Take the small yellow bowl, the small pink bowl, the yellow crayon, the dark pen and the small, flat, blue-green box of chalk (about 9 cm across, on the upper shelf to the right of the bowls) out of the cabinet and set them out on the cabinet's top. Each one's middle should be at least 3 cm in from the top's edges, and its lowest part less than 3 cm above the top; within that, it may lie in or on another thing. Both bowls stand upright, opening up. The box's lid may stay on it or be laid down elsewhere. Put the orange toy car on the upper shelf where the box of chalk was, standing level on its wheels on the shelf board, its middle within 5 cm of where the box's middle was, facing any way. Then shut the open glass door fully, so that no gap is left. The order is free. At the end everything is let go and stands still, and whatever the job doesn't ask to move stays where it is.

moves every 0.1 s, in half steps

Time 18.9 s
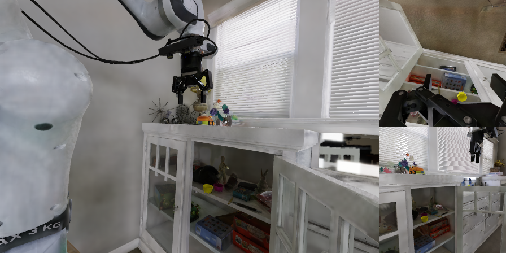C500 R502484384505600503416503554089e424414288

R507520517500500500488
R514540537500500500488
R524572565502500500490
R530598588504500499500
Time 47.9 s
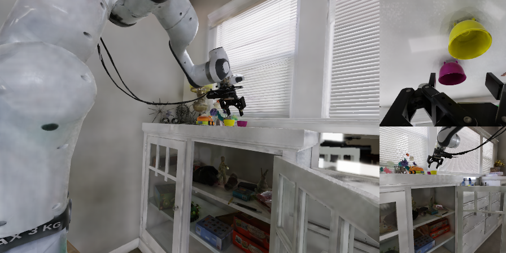C500 R561482460542582539439494579077e462419342

R353518376484540513500
R362546377482542509500
R374568383483542505500
R396598397484542501500
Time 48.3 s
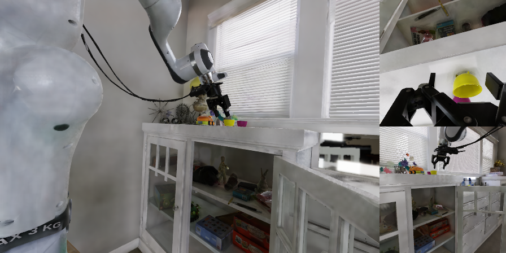C500 R541489443543588521456500590077e452413330

R413620412486542500500
R442640433489542494500
R466650452491540492500
R492658474494540487500
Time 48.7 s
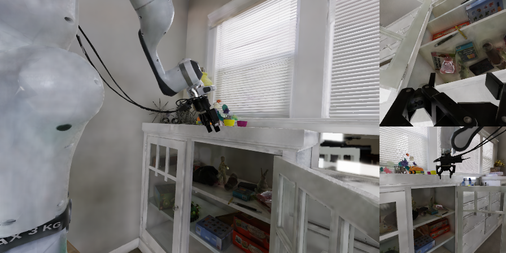C500 R531509431546589504474508596077e450412329

R513662494498540486500
R536666516503538482500
R549668533507538481500
R566666544510538477500
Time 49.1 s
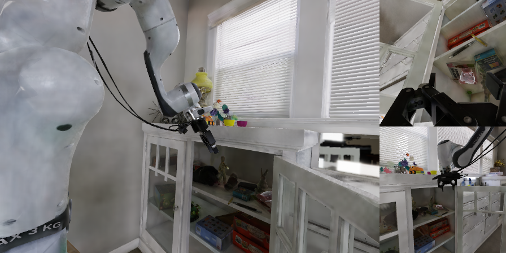C500 R533533427552585492495512599077e455417341

R580662554513538474500
R593658564515538470500
R598656569517540468500
R608654571520540467500
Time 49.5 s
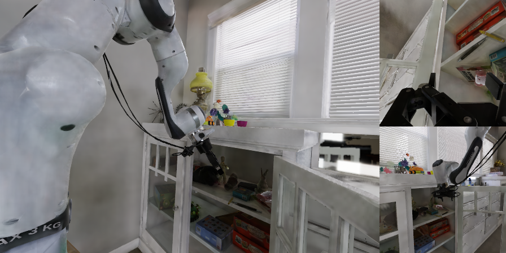C500 R544555428558580483518508598077e463429359

R616650572522540463500
R623638567522536463500
R625626562520532463500
R617602550515522470500
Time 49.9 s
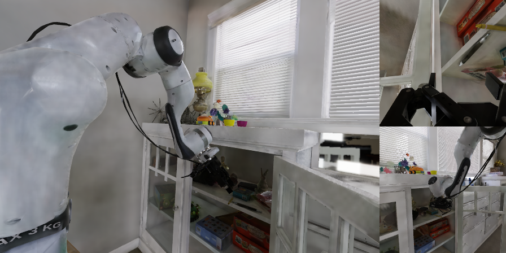C500 R559574432564573477538496593077e469447374

R607580540513514474500
R575550537509508481500
R547530534508502487500
R525516533508500491500
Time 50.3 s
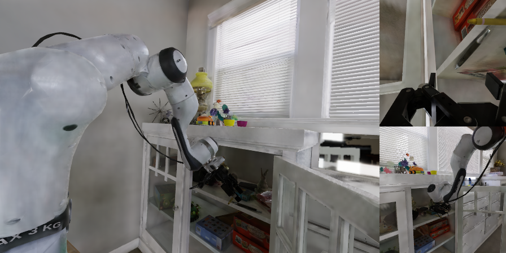C500 R569581433568569475542492590077e472459379

R515508529507500493500
R510508524505500495500
R509510520505498495500
R508512515
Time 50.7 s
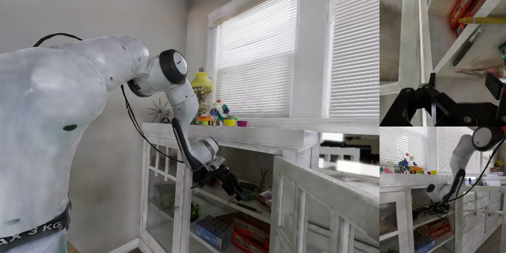C500 R570581435569568476542489590077e472460379

R506512511
R503508509
R501504506
R501498504
